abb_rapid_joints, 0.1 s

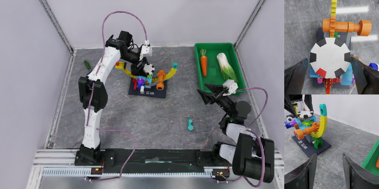R joints -14 66 10 72 -54 12, 295 -235 201, 75 64 15, 65 -76 0, 45. L joints -18 129 126 -66 53 64, 431 39 177, -5 -83 -55, -100 6 1, 80. Camera -149 24 948, 48 4 -88, 1 -100 -4
T_ROB_R: MoveAbsJ [-14.1,66.3,10.4,71.5,-53.7,12.1], vmax, fine, tool0;
T_ROB_R: g_MoveTo 45.3;
T_ROB_L: MoveAbsJ [-17.6,129.3,126.5,-65.9,53.4,64.1], vmax, fine, tool0;
T_ROB_L: g_MoveTo 80.2;

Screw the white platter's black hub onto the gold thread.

T_ROB_R: g_MoveTo 45.0;
T_ROB_L: MoveAbsJ [-17.6,129.3,130.3,-68.2,53.4,63.0], vmax, fine, tool0;
T_ROB_L: g_MoveTo 81.2;
